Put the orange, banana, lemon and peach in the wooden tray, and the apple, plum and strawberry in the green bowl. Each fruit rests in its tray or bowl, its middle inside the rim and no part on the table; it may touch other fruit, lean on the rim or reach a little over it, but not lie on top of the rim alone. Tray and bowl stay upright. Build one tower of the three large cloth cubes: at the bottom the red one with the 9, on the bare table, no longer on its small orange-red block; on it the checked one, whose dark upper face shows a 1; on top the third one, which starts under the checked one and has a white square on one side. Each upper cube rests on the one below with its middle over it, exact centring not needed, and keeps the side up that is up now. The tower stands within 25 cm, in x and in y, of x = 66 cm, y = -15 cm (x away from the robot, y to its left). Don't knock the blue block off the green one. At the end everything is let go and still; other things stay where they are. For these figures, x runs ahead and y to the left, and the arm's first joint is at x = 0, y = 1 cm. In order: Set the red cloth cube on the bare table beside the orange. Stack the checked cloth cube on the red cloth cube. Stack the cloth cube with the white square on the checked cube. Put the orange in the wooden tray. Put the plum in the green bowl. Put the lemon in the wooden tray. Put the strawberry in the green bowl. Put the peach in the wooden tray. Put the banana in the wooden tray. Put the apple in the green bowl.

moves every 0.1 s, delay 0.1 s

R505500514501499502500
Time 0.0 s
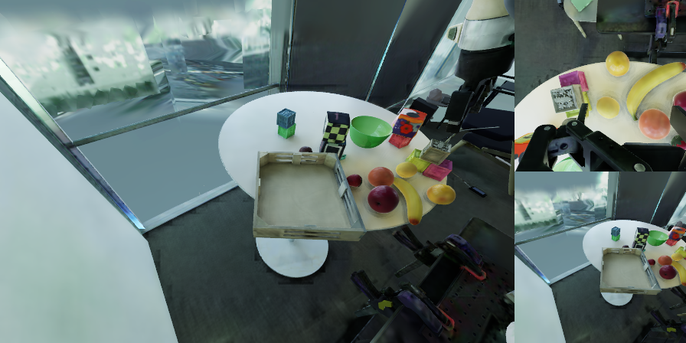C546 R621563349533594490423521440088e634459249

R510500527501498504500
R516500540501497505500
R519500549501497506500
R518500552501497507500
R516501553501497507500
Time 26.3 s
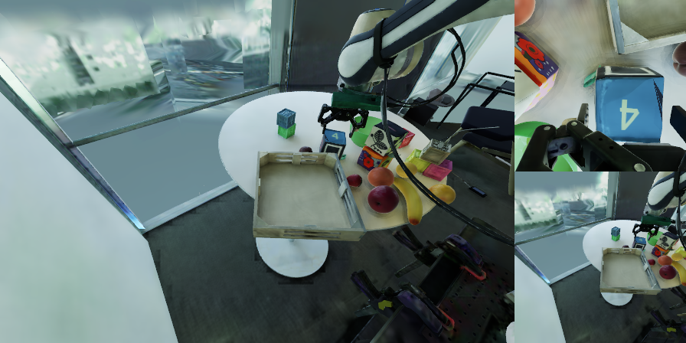C546 R571606394501600498403502525088e606483296

R498524506
R497515506
R496508506
R496503506502500502500
R496502505502499502460
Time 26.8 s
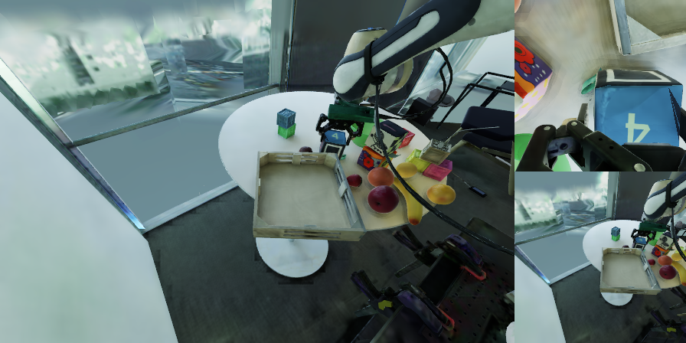C546 R571613394501600498403502525088e605486299

R497502505502499502460
R497502504502499502460
R497501504502499502469
R498500502502499501475
R500499500501500501475
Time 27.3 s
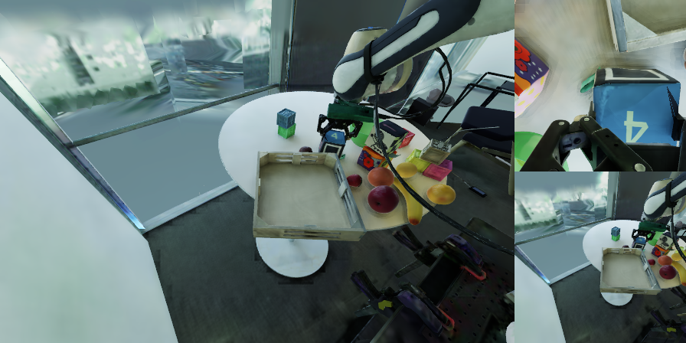C546 R571612395501600499403501525070e605486298

R501494498501500501475
R502489497
R502475497
R502462497
R502450497
R504444496
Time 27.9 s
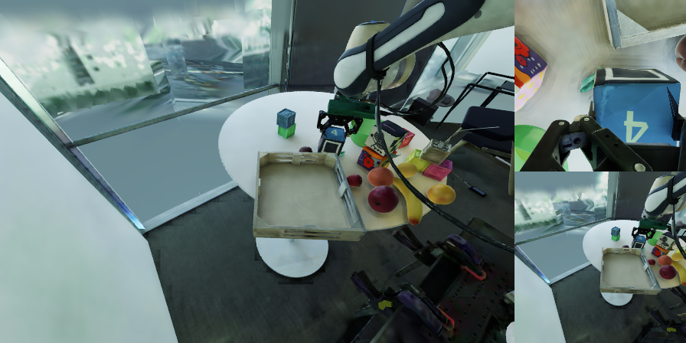C546 R569606396499600501403499525070e606484297

R506457495
R508473494
R509488494
R509496494499499497490
R509498494499499497490
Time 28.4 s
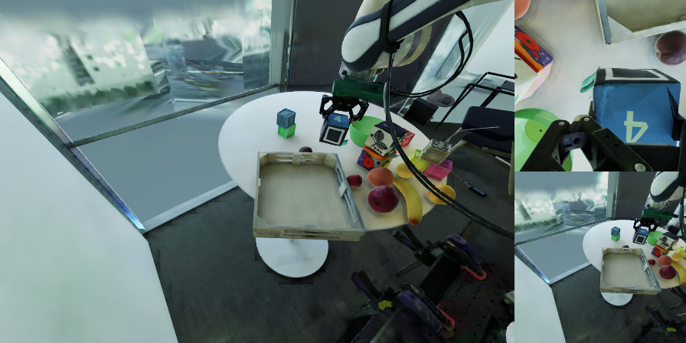C546 R569596397498600501403497525070e608480294

R508498494
R508497495
R506497496
R505497497
R503497497
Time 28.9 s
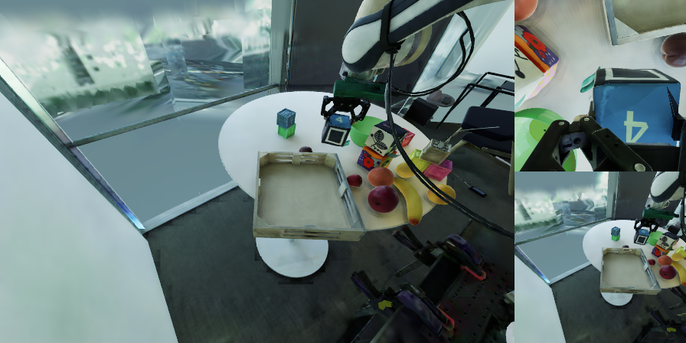C546 R571596396500600500403500524070e608480293

R501497497
R500498498
hold
hold
hold
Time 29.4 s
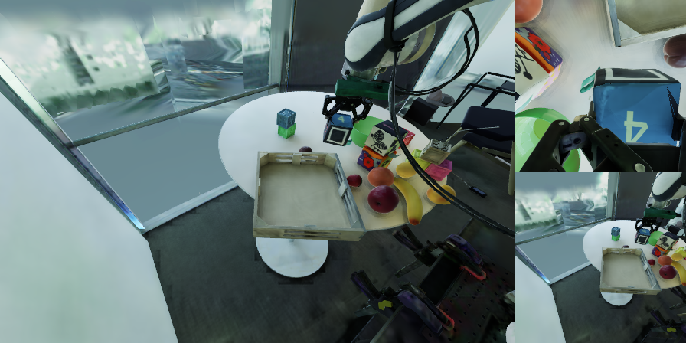C546 R571595395500600500403500524070e609479292

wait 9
R500486501
R501472501
R504450499500492500490
R507433497500484500490
R514427493499477501490
R521429490499473501490
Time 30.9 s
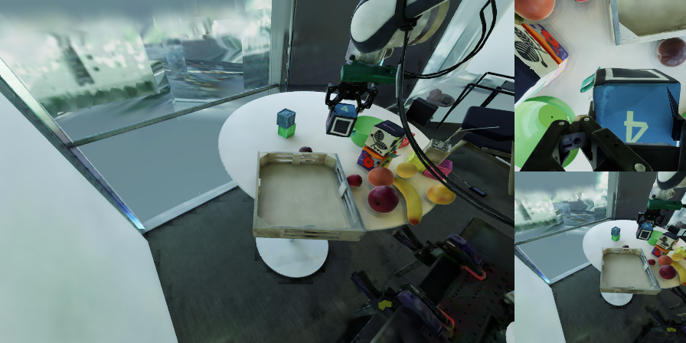C546 R572580394501600500401501513070e612475288

R529442486499474501490
R532455484499475501490
R535472480499476501490
R538484476499477501490
R541494474500477500490
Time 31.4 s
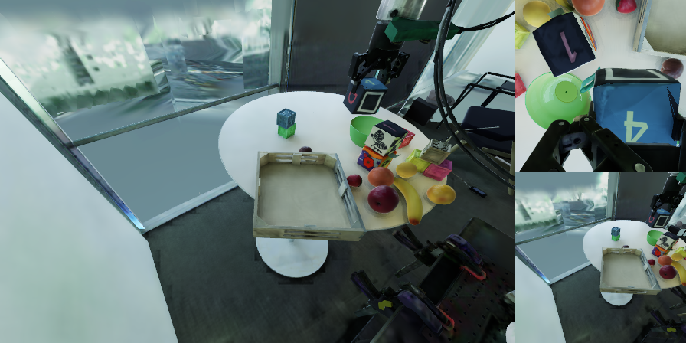C546 R584562390500600500401500484070e619468279

R543498473500477501490
R539500475500479501490
R535502480501480502490
R532504484502481502490
R529512486503483502490
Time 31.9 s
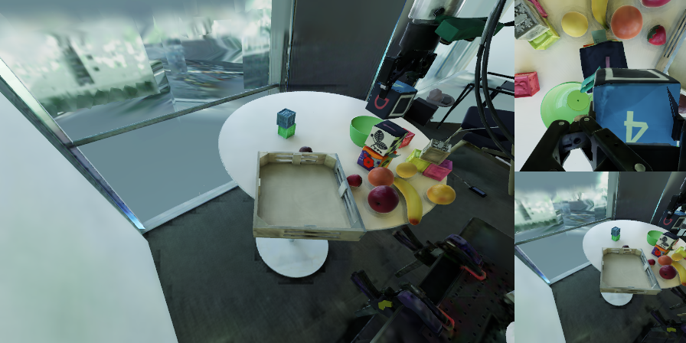C546 R598562382501600497408500461070e625464272

R527519487503485501490
R518523491503489501490
R510524496503493501490
R504518500503495501490
R502513503503496501490
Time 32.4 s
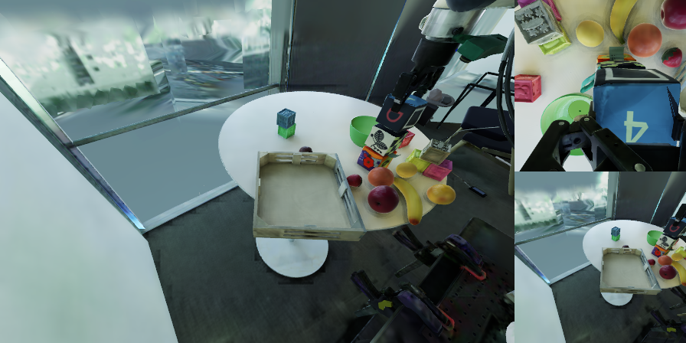C546 R605570377501600497412500452070e627463269

R501507505503497501490
R501504506503497501490
R501502506503497501518
R501502506502497501518
R501501506502498501518
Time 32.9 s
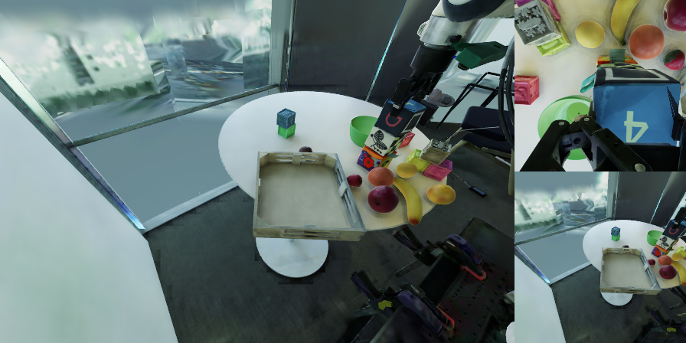C546 R605572377501600498413500451076e627463269

R501501507502498501511
R501493504502498501500
R501486501
R501471499
R500458499
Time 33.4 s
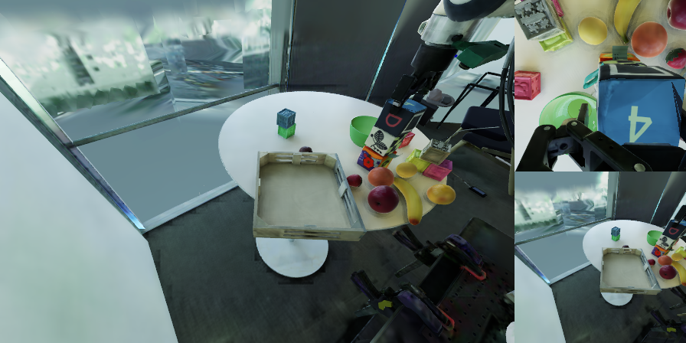C546 R605570378500600500414500449088e628462268

R500463497
R501473496
R501486496
R502494497
R502497497
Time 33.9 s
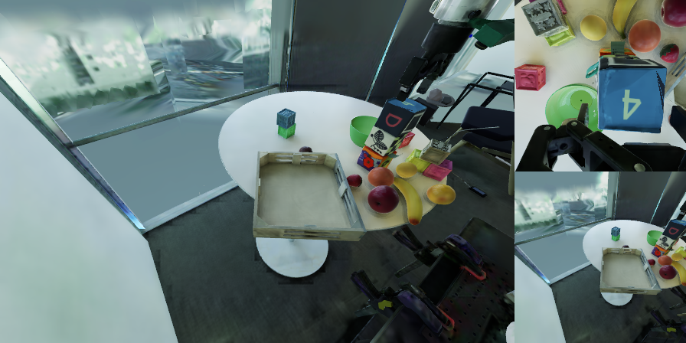C546 R605561378499600501414500449088e629461264

R501497499
R500497500
R500498501
hold
hold
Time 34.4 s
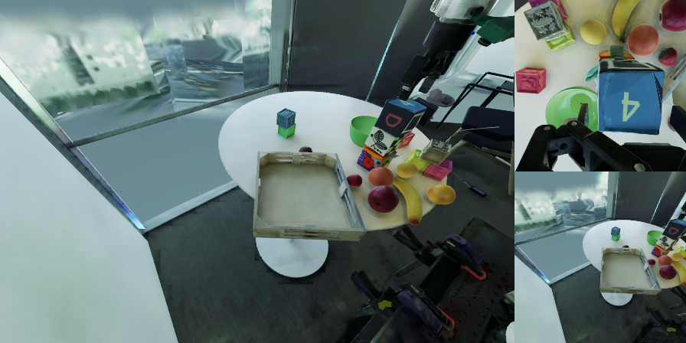C546 R605560378500600500414500449088e629461264

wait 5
R495494488502508501500
R491488475503517502500
R488488462504523502500
R487490452506526502500
R488497447507528502500
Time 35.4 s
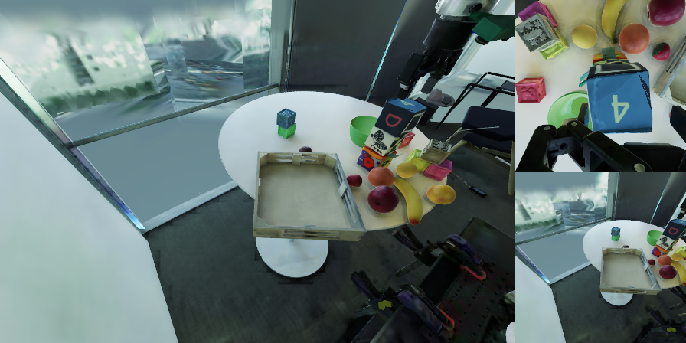C546 R602558372500600501406500466088e630460259

R488505447508528502500
R490518452509529502500
R492527458509529502500
R495536466509529502500
R497541472508528501500
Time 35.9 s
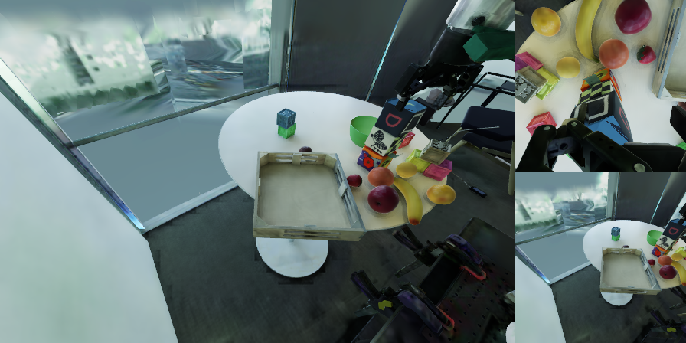C546 R597564358502600508400502501088e633459247

R500543478508528501500
R500543482508529501500
R500544486508529500500
R500545489508529500500
R500544492507527500500
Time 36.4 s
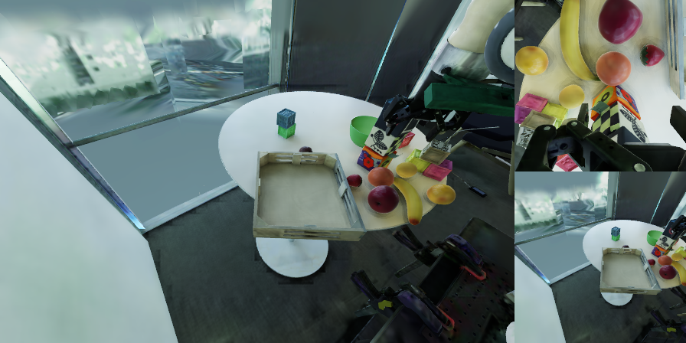C546 R597579352508599514407502535088e631459247

R499541494506524500500
R499535496505521501500
R499529497504518501500
R499523498504515501500
R499519498503512501500
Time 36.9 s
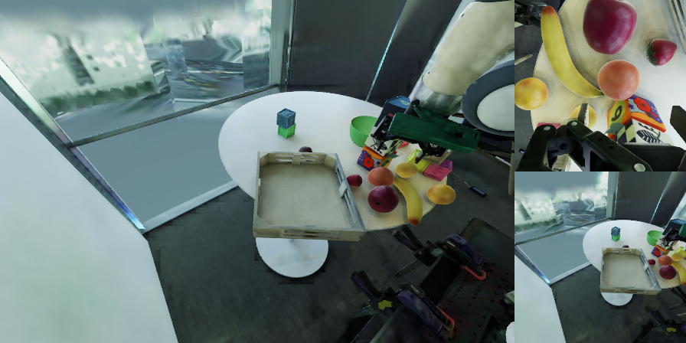C546 R597592351514598516418502558088e628459253

R498514498503509501500
R498512498503508501500
R498511499503507502500
R498511499503507502500
R498512499502507502500
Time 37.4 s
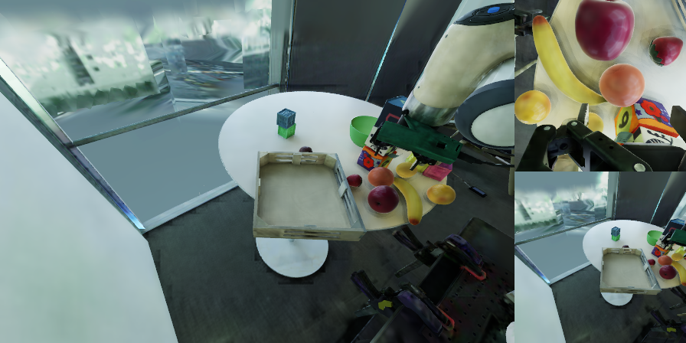C546 R597596351517597517424502565088e627460257

R498511499502506501500
R497508499502504502500
R496505500502503502500
R496503500502502502500
R497501500502502502500
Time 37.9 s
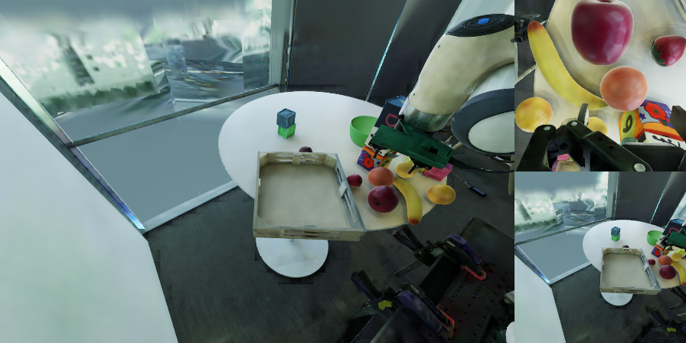C546 R598598351518597516427502568088e626460259

R497501500
R498502499
R499502498
R500502497
R501501497
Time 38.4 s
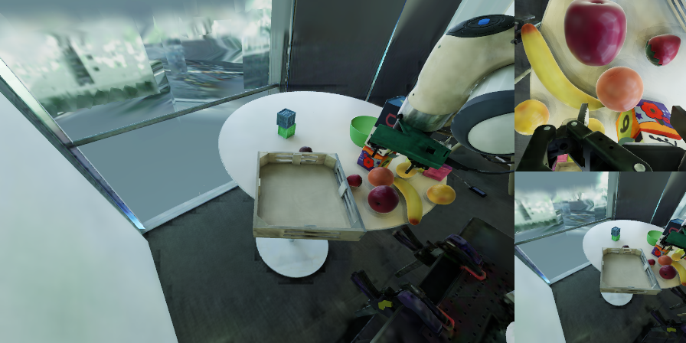C546 R597599351517597518428500569088e626460260

R501500497
R501499498
hold
R501498499
R501498500
R501498500
R503510503
R505521507
